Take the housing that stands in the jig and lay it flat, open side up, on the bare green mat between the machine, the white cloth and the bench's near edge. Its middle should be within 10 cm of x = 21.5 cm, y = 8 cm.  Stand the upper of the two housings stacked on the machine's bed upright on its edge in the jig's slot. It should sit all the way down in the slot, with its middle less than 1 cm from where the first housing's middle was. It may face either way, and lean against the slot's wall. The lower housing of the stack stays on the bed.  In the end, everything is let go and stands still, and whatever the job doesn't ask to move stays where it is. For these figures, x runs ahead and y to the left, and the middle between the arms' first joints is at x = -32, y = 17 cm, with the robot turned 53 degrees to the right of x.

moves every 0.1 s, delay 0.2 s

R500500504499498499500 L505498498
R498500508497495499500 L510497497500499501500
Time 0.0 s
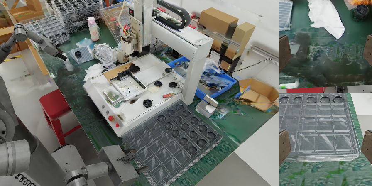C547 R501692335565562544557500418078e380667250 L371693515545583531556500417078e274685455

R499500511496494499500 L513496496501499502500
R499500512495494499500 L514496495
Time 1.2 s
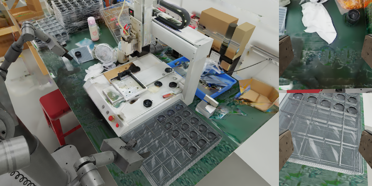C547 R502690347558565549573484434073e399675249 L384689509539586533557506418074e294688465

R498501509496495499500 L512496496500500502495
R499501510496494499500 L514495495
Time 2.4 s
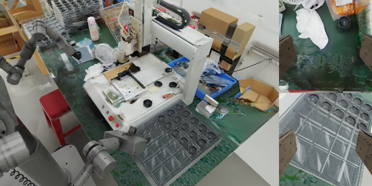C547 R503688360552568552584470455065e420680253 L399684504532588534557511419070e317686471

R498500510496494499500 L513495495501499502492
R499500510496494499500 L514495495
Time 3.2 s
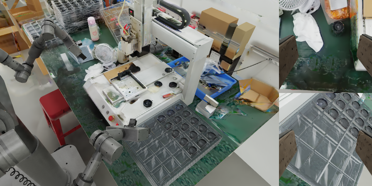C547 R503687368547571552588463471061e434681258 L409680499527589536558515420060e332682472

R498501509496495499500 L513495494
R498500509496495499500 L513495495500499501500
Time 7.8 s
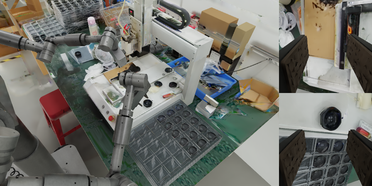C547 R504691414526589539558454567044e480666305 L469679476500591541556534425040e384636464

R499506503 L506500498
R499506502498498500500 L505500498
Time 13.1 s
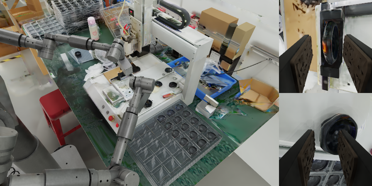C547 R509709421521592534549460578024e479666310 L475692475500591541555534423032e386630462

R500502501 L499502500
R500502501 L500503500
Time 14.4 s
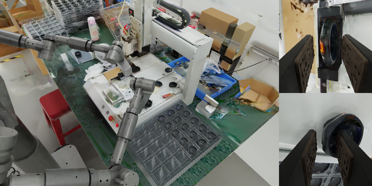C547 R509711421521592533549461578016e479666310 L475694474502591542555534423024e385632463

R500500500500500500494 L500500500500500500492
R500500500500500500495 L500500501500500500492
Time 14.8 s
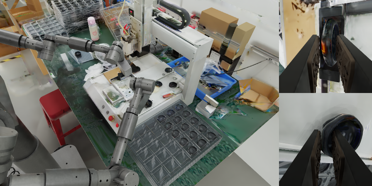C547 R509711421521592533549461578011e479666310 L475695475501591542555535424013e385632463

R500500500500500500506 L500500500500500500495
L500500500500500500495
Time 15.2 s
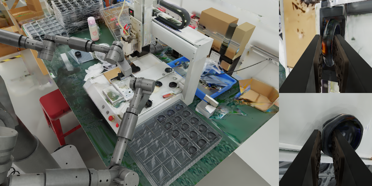C547 R509711421521592533549461578011e479666310 L475694475501591542555535424010e385632463

R500492500 L500493500
R500484500500503503500 L499487500
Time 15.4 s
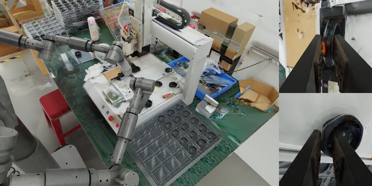C547 R509711421520592533549461578011e479666310 L475694475501591542555535424010e385632463

R500477500500505506500 L499481500
R499474502500508509500 L498478501
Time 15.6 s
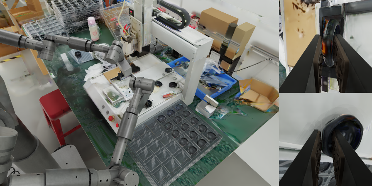C547 R508709420519593532551463578011e479665311 L474692475501591542555535424011e386632463

R498475503499511512500 L496478501499499499500
R495478508499511513500 L490482503496499498500
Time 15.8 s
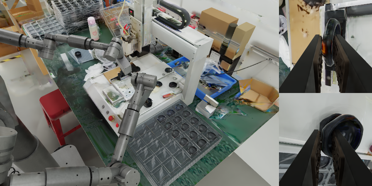C547 R508703421515594531558466574011e480663314 L474687475501591542555535424011e386631465

R493481511500512514500 L485485506494498496500
R494487509500509510500 L484493507495498496500
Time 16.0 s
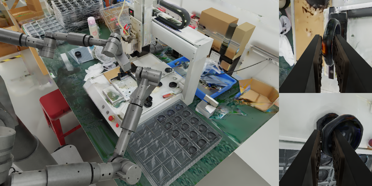C547 R508698422508595529567473569011e481661319 L473682474503592540555532423011e385632468

R496492507500505506500 L486499506496499497500
R497493506500505506500 L486502506495498498500
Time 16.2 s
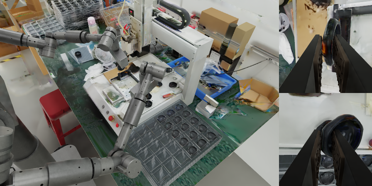C547 R507695424503596529574479563011e481659323 L469680476505593536557527422011e382636473

R497493506500505506500 L487501505495498498500
R497495505500505505500 L488500505496499498500
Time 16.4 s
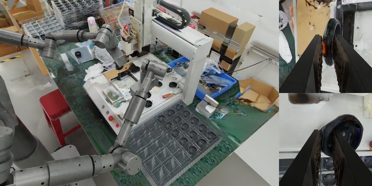C547 R506694425499596528578483561011e481658325 L466680476507594533559523422011e380639476

R497495505500504505500 L488501505496499497500
R497495505500504505500e495498511 L487502505496498497500
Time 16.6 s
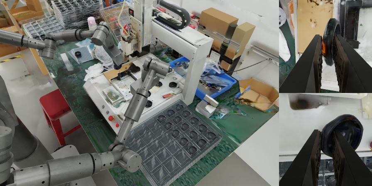C547 R505692426497596529580486558011e481657327 L464680477508595530559519422011e377642479

R497494505500505505500e494499511 L486503505496498497500
R496494505500504505500 L487502505495499497500
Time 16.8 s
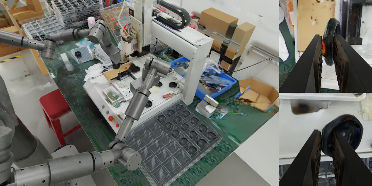C547 R504691427494596529583489555011e480657329 L461680478510596527561515422011e375645481

R497495505500504505500 L487502506495499497500
R498496504500504504500 L489502505496498498500
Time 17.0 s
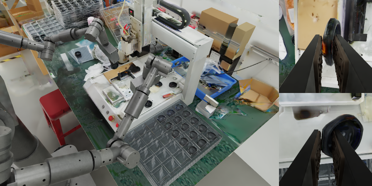C547 R504690428491595529585492553011e479656331 L458680479513596524562511422010e372649483

R497495504500504504500 L488503504496498498500
R497495504500504505500 L487502504496499497500
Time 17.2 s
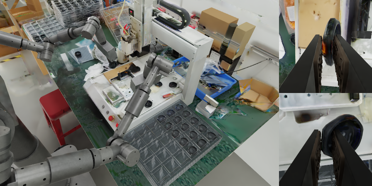C547 R503689429489595529587495550011e479655332 L456680480514597521563508423010e369651485

R497495505500504505500 L487502505496499497500
R497494505500504505500 L487502505496498498500
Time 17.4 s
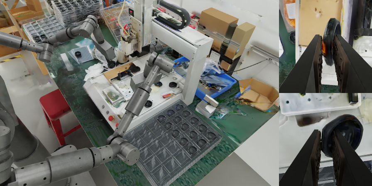C547 R503688430486595530588498547011e479655333 L453680481516597518564504423010e366654486

R497494505500504505500 L487502506495498498500
R498495504500504504500 L489502504496499497500
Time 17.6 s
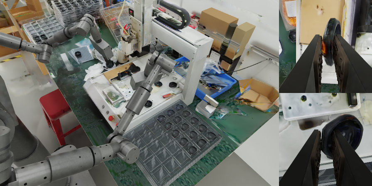C547 R502687431484594530590501544011e479654334 L451681482518597516565500424010e363656487

R498496504500504504500 L489502504496499497500
R497496505499504505500e495497509 L487502505496499498500
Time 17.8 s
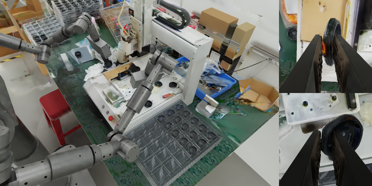C547 R502686432482593530591504541011e479653335 L448681483520597512565496425010e360659488

R497495505499504505500e495497510 L486501505496498498500
R496494505500504505500 L487502505495498497500
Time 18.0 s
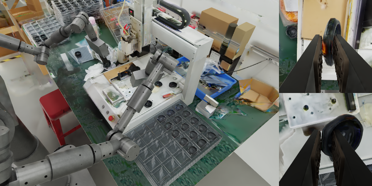C547 R501685433479593531592508539011e478652337 L446681484522597510566493425010e358661489

R497495505500504505500 L487502505495499497500
R498496504500504505500 L489502504496499498500
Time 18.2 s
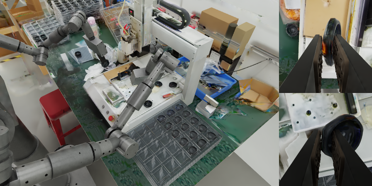C547 R500684434477592531593512536011e478651339 L443681485524597506567489426010e354663490

R497497504500504505500 L489502504496499498500
R497497505500504504500 L488502505496499497500
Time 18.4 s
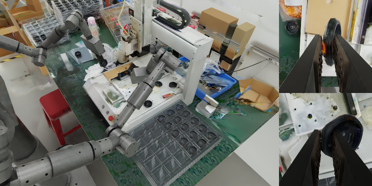C547 R500683435474591532593515532011e478651340 L440681486525597504567485427010e351666490

R497497505500504505500 L487503505496498497500
R497497505500504505500 L486503505496498497500
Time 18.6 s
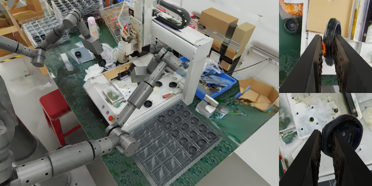C547 R499682436472590532594518530011e477650340 L438682487527596501567481428010e348668491

R497497505500505505500 L487503505496499497500
R497498505500504504500 L489503504496499498500
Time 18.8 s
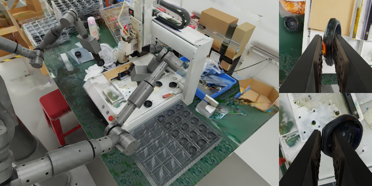C547 R499682437470589533594522527011e477650341 L435682488530595498568478430010e345670491

R497499505500503504500 L489504503496499498500
R497499505500504505500 L488505504497499498500
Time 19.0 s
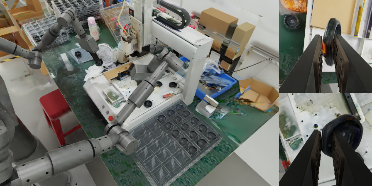C547 R498681438468588534594525523011e477649342 L432683489531595496568474431010e342672491

R497500505500504505500 L488506505497499498500
R496500506500504505500 L488506504496499498500
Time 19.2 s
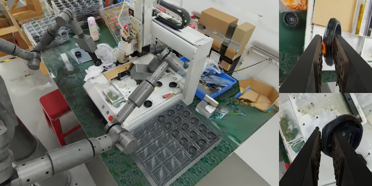C547 R498681439466587535594529521011e477649342 L430683489533594494568471432010e338673490

R497499506500504505500 L487505504496498498500
R497499505500504504500 L489505504497499498500
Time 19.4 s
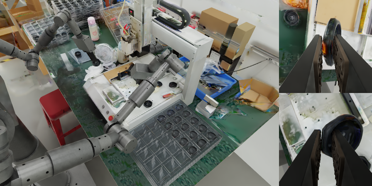C547 R497681440463586536593532518011e476648343 L428685490535593491568468434010e335675490

R497499504500504504500 L490507504497499498500
R497500505500504504500 L489508504497499498500
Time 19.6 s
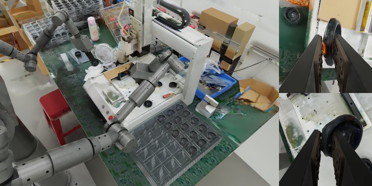C547 R496681441462585537592535515011e476648344 L425685491536592489568466435010e332677489

R497500505500504504500 L488509504497499498500
R497500505500504505500 L489509504497499498500
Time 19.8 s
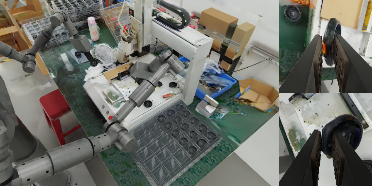C547 R496681442460583539592538512011e476648344 L423687492538592488568463436010e328678489

R497500505500504505500 L489509504497499499500
R497500505499504504500 L489508504497499499500
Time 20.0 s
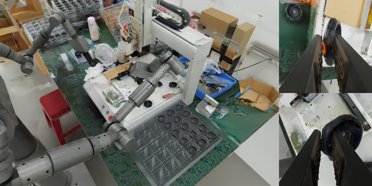C547 R495681443459582540591541509011e475648344 L421689493540591486568461438010e325680488

R498499504500502503500 L492505502
R498499503500502503500 L492507502498499499500
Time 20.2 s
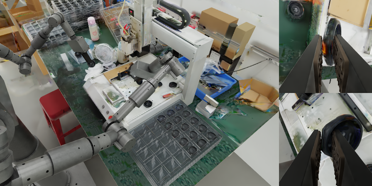C547 R494681444457581541589544506011e475648345 L418690494541590484568459439010e322681487

R498500504500503504500 L491509503
R497500505500504504500 L490510503498499499500
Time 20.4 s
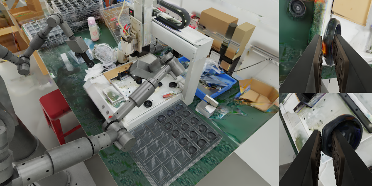C547 R494681445456580541588546505011e475648345 L417691495542589483567457440010e319682486

R497499505500504504500 L490509503497499498500
R497500505500503504500 L490510504497500498500
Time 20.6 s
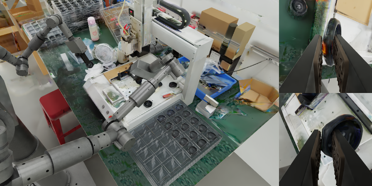C547 R493681446455578543587549502011e475648345 L415693495542589483568456441010e316683485

R498500504500504505500 L490510503498500499500
R498500504500503504500 L491508503498499499500
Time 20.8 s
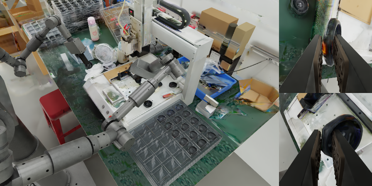C547 R493681447454577544586552500011e474648346 L413695496544588481567454442010e313684484

R497500504500503503500 L491508503
R497499505500504504500 L490509503498499499500
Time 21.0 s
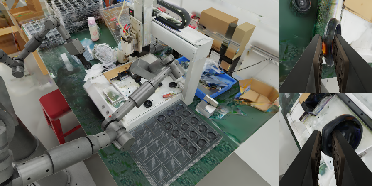C547 R492680448452575545584555498011e474648346 L411697497545587480567452443010e310685483

R497500505500504505500 L490510503497499498500
R497500505499504504500 L490510503497499498500
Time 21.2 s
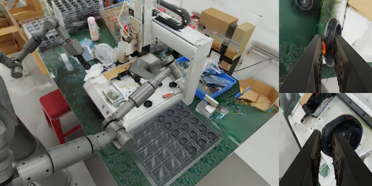C547 R492680449452574547582557496011e473648346 L409699497546586479567451444010e307685481

R497500504499503504500 L490510503
R498499504500503504500 L490510503498499499500
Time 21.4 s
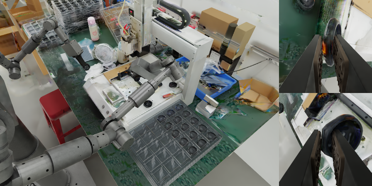C547 R491680450451573548580559493011e473648346 L407701498547585477566449445010e304686480

R498499504500503504500 L491508503
R497500505500503504500 L491508503498499499500
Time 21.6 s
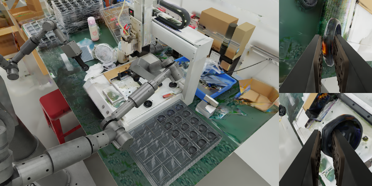C547 R491680451449571549578562491011e473648347 L405703499548585476566448446010e301686479

R498500505500504504500 L490509503497499498500
R497500504500504504500 L489510503497500498500
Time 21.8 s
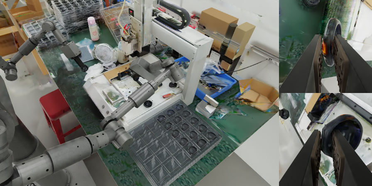C547 R490680452448570550576564489011e472648347 L403704499549584476566446447010e299687477

R497500504500504504500 L490510503498500499500
R497500505500504504500 L490509503498499499500
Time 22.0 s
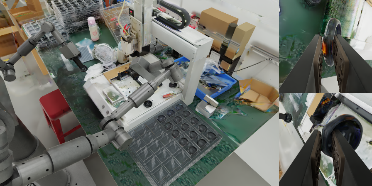C547 R490679453448568551574566487011e472649347 L401706500550582474565444448010e296687476

R497499505500503504500 L490509503497499499500
R498499504500503504500 L491508503
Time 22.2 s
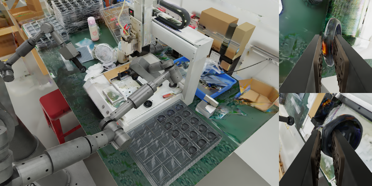C547 R489679454447566553571569484011e471649347 L399708501551582473565443450010e294687474

R498500504500503504500 L491508503498499499500
R497500504500503504500 L491509503498499498500
